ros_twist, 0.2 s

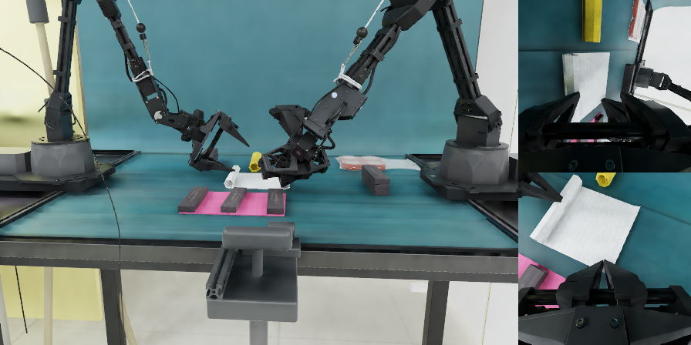R 5 -50 15, 64 32 -70, 44 -90 0, 0. L 84 64 59, 17 -85 -50, 10 -49 87, 66. Camera -936 -62 265, 97 7 -23, 7 -100 0

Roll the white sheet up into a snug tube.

right_twist: {linear: {x: 0.000, y: -0.002, z: 0.001}, angular: {x: 0.00, y: 0.00, z: 0.00}}
right_gripper: {position: 0.000}
left_twist: {linear: {x: -0.003, y: -0.003, z: 0.000}, angular: {x: 0.00, y: 0.00, z: 0.00}}
left_gripper: {position: 0.067}
